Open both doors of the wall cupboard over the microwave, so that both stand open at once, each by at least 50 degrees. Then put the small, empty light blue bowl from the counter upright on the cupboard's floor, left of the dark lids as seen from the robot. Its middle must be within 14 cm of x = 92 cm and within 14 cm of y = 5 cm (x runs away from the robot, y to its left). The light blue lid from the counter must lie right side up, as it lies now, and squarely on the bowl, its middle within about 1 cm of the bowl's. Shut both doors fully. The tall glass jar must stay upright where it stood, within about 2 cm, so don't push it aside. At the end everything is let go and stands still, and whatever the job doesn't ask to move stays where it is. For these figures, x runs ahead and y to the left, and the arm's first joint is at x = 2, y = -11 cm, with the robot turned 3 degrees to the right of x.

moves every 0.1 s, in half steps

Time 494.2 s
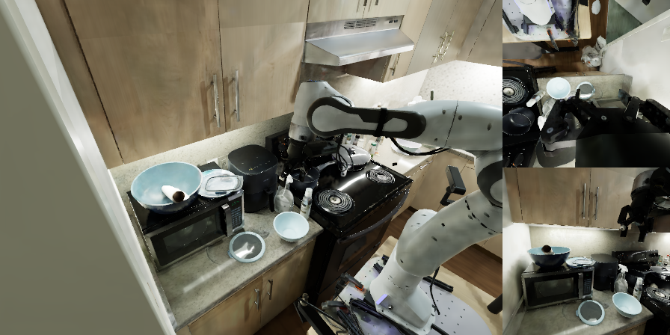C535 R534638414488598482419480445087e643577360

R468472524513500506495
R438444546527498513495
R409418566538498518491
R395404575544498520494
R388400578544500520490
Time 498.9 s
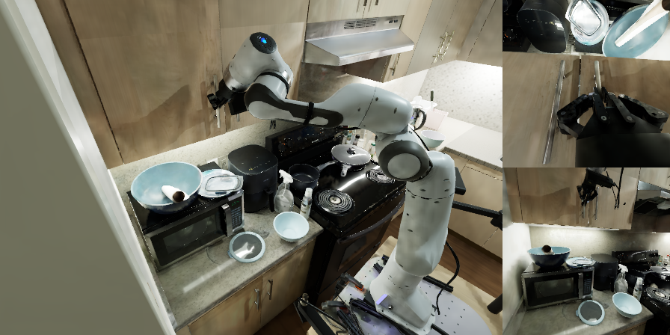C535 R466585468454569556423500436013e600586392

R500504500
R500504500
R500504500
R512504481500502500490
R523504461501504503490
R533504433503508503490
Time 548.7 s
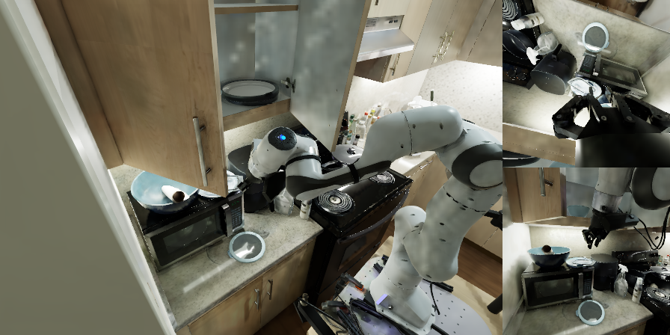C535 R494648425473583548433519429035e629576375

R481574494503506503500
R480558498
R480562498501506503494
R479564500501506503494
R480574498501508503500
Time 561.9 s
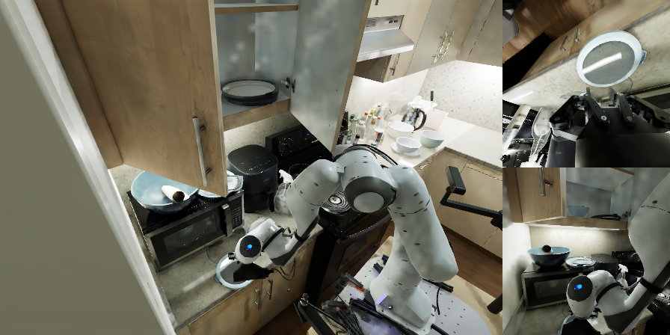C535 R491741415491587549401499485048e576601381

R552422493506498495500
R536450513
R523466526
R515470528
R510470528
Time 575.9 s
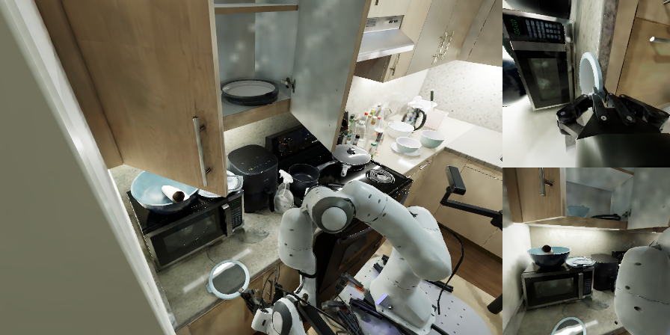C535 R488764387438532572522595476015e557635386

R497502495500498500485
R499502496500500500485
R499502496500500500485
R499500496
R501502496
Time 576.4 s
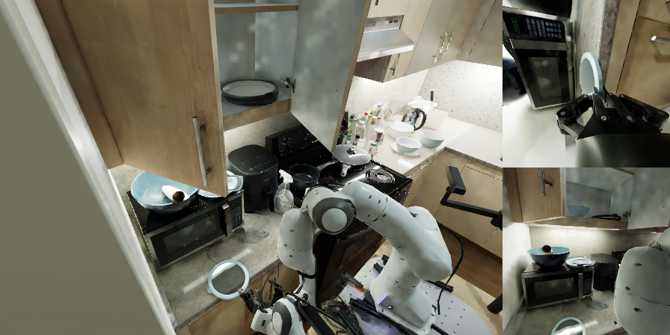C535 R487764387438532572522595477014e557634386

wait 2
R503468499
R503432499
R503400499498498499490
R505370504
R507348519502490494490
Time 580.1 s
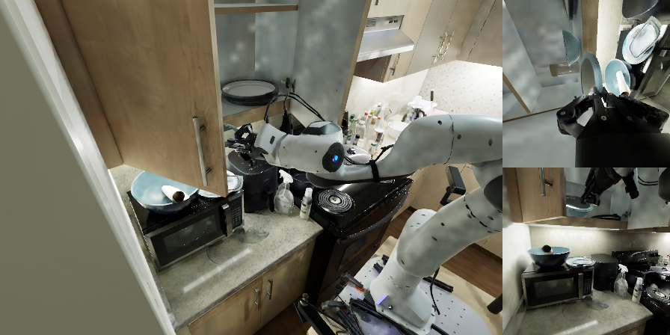C535 R482593420428525565513596477014e640577358

R511394579503520497490
R500410594502518492490
R488424605501516490490
R476448612498514485490
R468466611499512483490
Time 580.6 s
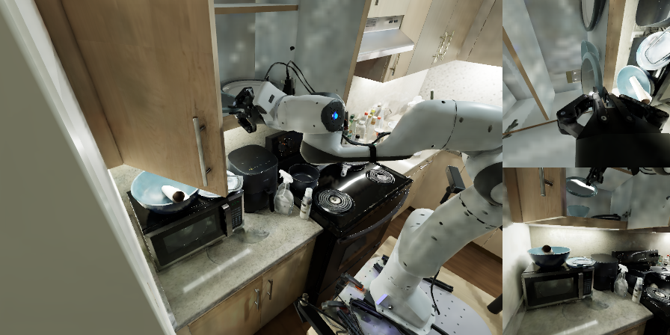C535 R482572434432523569510597477014e637576363

R463480606497510482490
R461488605497510482490
R461490605497510482490
R462492601497508482490
R470500583497508482490
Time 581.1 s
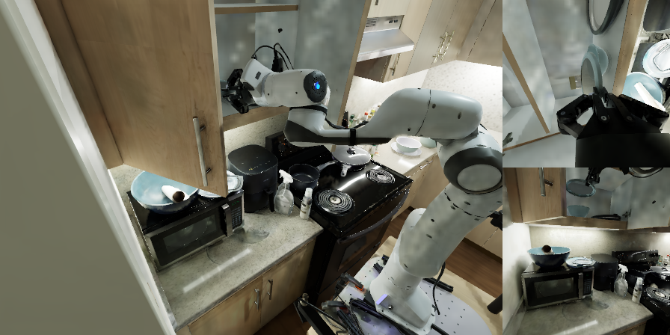C535 R476565449433527570514596477014e627576372

R475504574496508484490
R479506567496508484490
R483508562496508484490
R487510557498508487490
R490514551498508487490
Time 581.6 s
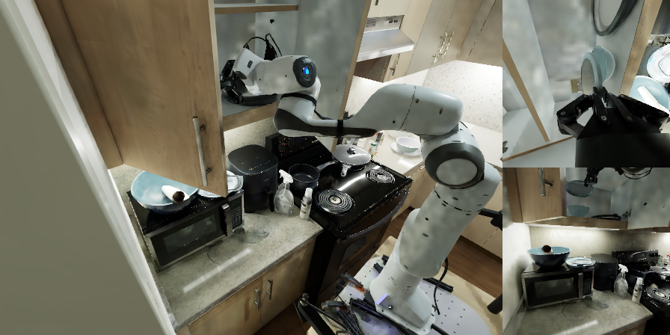C535 R472561457434528570517596477014e620577377

R492518546496508486490
R495520544496508486490
R498520541495508488490
R498520541495508488490
R500522542495508488490
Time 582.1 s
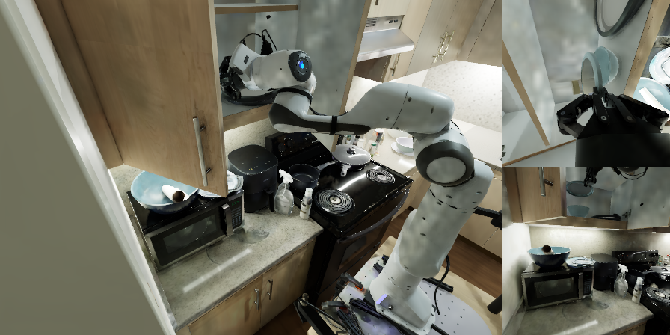C535 R470559461434529570518596477014e617578380

R501524536495508488490
R503526532495508488490
R504528526495508488490
R507530525495508488490
R507530523495508488490
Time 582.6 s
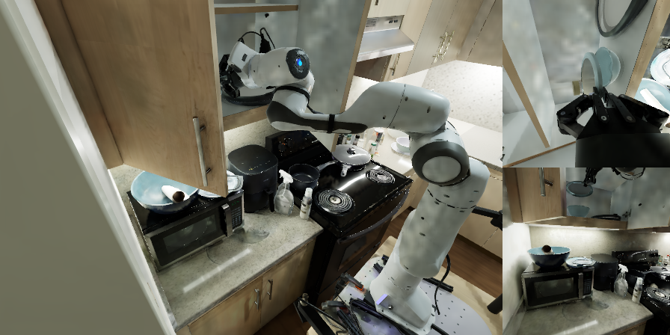C535 R470559463435530570519596477014e616578381

R509532524495508488490
R507526519497506491490
R505518512497504495490
R502508507
R503502503
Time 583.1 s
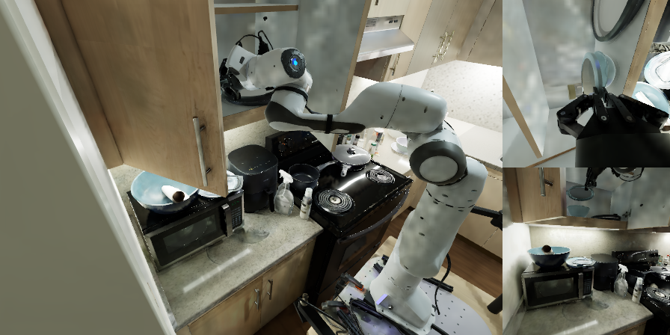C535 R470563465438534571523594475014e614578382

hold
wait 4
R487512523
R471524546
R459534565501500503490
R449538572
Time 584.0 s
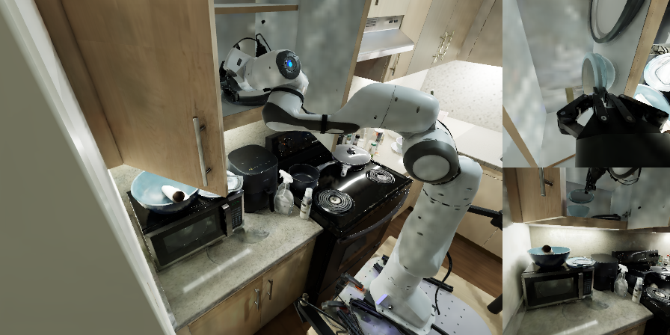C535 R468567471440535572523594473014e612580384

R445532569505496506490
R448522561506496506490
R455512551508496507490
R465502537509496505490
R473502527509496505490
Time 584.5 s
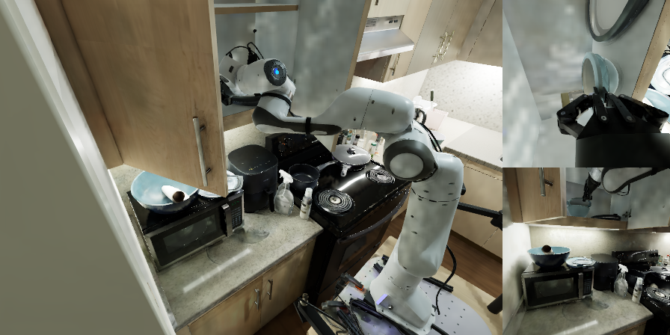C535 R462573480439535571522594473014e604583391

R477504520509498505490
R480504517509498505490
R483504514507498504490
R486506510505498506490
R487508509504498508490
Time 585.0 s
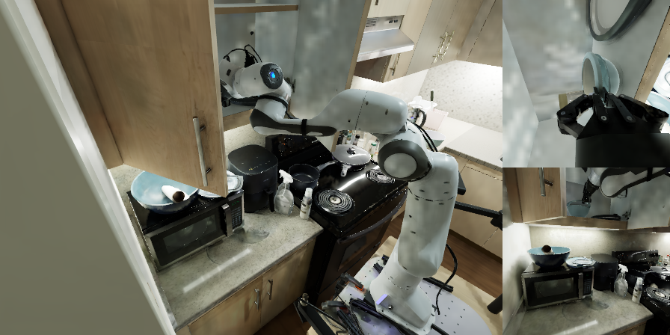C535 R460576483439535572523594475014e602585392

R487510507504498508490
R489510507504498508490
R492506504505498506490
R495502503505498506490
R496500501505498506490
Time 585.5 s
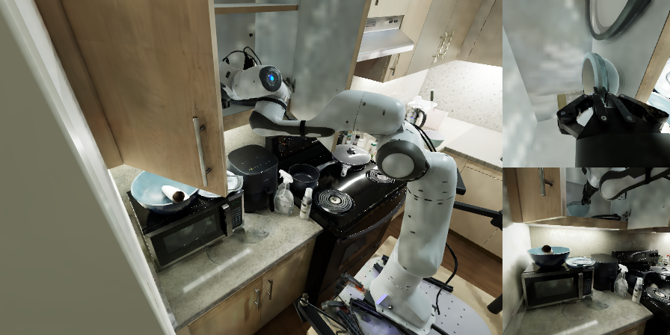C535 R459577484439534572523594475014e602585393

R496500501505500506490
R496500501505500506490
R496502501
R499504497
R499504496
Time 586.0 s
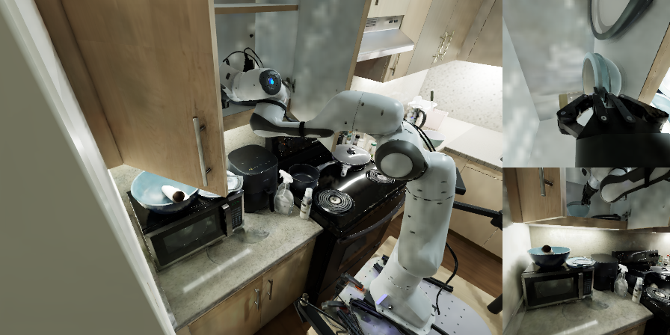C535 R458577484438531572521595477014e601586393

R502502494
R502500494
R503500497
R505498497
R504500499
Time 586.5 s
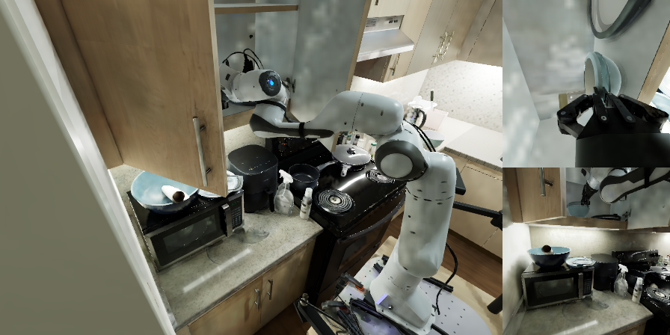C535 R458577484438531572521595477013e601585393

R504500499
R504500499
R504494499505500504490
R504490499510500507490
R505492497508500507490
R506498495505500506490
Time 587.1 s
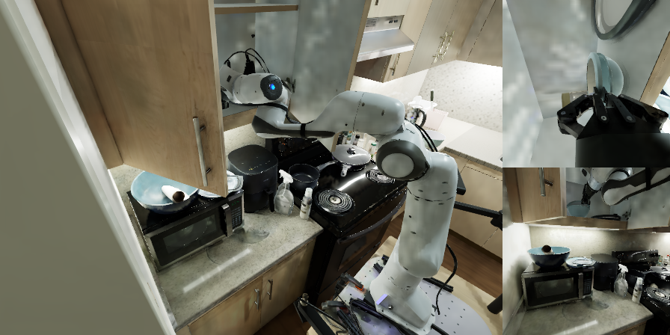C535 R459576484437526573518597481012e602585393

R506502494
R506502494
R504502495
R502502494
R501502496
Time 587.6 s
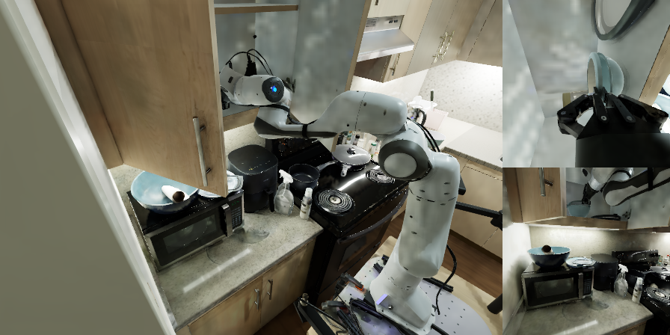C535 R460576483437525574517597482012e603584392

hold
hold
hold
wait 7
R497498501500500500514
R497496501500500500511
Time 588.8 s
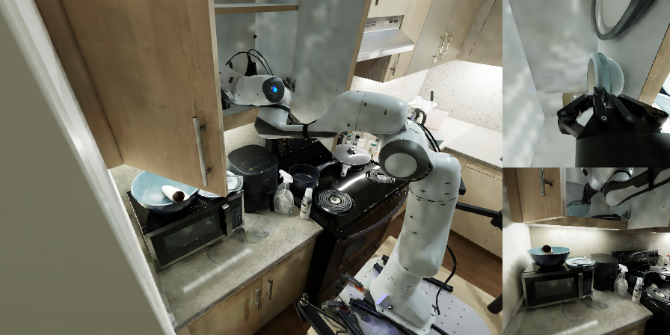C535 R460576483437525574517597482016e604584392

R501494498500500500511
R504492495
R513486485
R522482475
R537476461
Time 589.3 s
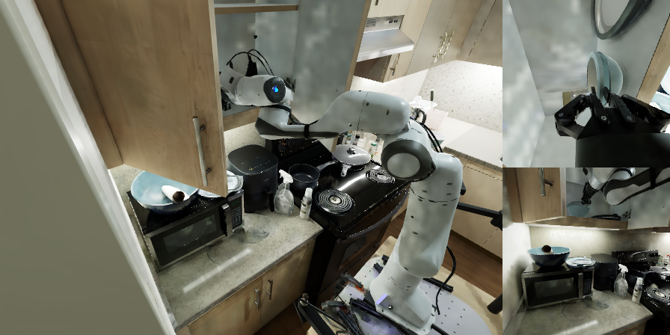C535 R460575481437525573517597482024e605583390

R551474451
R561468439
R569466431
R560472441
R562460442
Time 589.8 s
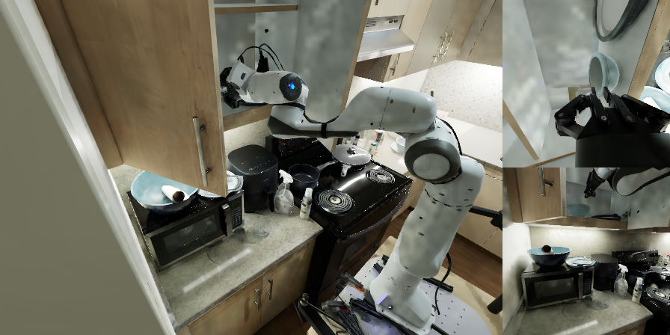C535 R468569471435524573516597482024e614579384

R562448442
R556434446497504495500
R549424450498502493500
R533446466499502491500
R516474482499502491500
